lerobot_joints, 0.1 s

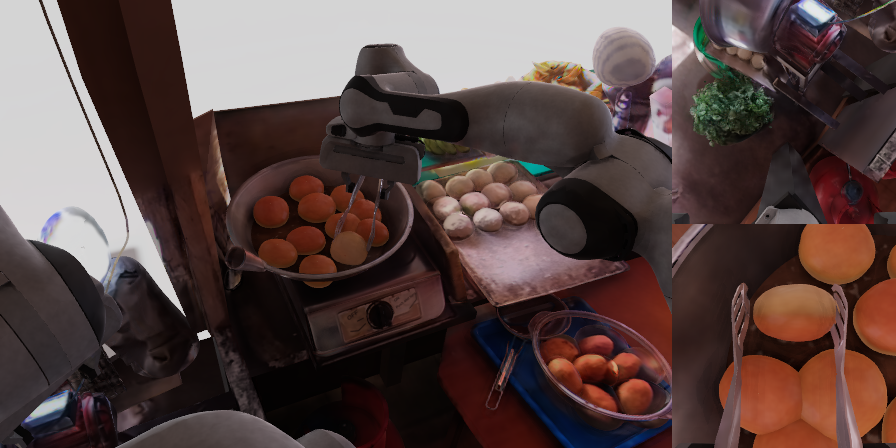R joints 25 45 -1 -63 12 98 -82, 641 36 242, -23 11 -97, 51 86 -3, 58. L joints 32 -59 15 -153 13 95 35, 154 512 408, 0 -1 -100, 75 -66 0, 78. Camera -242 279 983, 72 -15 -67, -20 -98 0
{"right_j1.pos": 25.3, "right_j2.pos": 45.4, "right_j3.pos": -0.6, "right_j4.pos": -62.9, "right_j5.pos": 11.9, "right_j6.pos": 98.4, "right_j7.pos": -82.3, "right_grip.pos": 74, "left_j1.pos": 31.9, "left_j2.pos": -59.1, "left_j3.pos": 15.1, "left_j4.pos": -153.3, "left_j5.pos": 12.8, "left_j6.pos": 94.7, "left_j7.pos": 34.7, "left_grip.pos": 100}

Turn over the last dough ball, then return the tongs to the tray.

{"right_j1.pos": 25.4, "right_j2.pos": 45.5, "right_j3.pos": -0.2, "right_j4.pos": -65.0, "right_j5.pos": 12.3, "right_j6.pos": 101.5, "right_j7.pos": -82.9, "right_grip.pos": 74, "left_j1.pos": 31.9, "left_j2.pos": -59.1, "left_j3.pos": 15.1, "left_j4.pos": -153.3, "left_j5.pos": 12.8, "left_j6.pos": 94.7, "left_j7.pos": 34.7, "left_grip.pos": 100}
